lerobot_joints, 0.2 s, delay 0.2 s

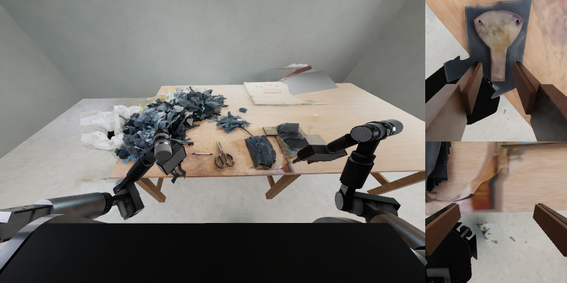R joints 133 -64 -86 -115 37 142 15, 479 -478 102, 24 1 -97, -2 -100 -2, 74. L joints -116 -97 145 -114 -24 133 -126, 467 204 30, 0 0 -100, 82 -57 0, 30. Torso joints 508. Base. Camera 135 1 656, 66 0 -75, 0 -100 0
{"right_j1.pos": 132.7, "right_j2.pos": -63.6, "right_j3.pos": -86.5, "right_j4.pos": -114.5, "right_j5.pos": 36.7, "right_j6.pos": 141.5, "right_j7.pos": 14.6, "right_grip.pos": 100, "left_j1.pos": -116.2, "left_j2.pos": -97.0, "left_j3.pos": 145.3, "left_j4.pos": -114.2, "left_j5.pos": -24.2, "left_j6.pos": 132.6, "left_j7.pos": -125.9, "left_grip.pos": 40, "t1.pos": 507.6, "forward.pos": 0.0, "left.pos": 0.0, "turn_left.pos": 0.0}

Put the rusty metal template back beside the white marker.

{"right_j1.pos": 132.7, "right_j2.pos": -63.6, "right_j3.pos": -86.5, "right_j4.pos": -114.5, "right_j5.pos": 36.7, "right_j6.pos": 141.5, "right_j7.pos": 14.6, "right_grip.pos": 100, "left_j1.pos": -115.9, "left_j2.pos": -96.9, "left_j3.pos": 145.5, "left_j4.pos": -114.0, "left_j5.pos": -23.9, "left_j6.pos": 132.0, "left_j7.pos": -125.9, "left_grip.pos": 41, "t1.pos": 507.6, "forward.pos": 0.0, "left.pos": 0.0, "turn_left.pos": 0.0}
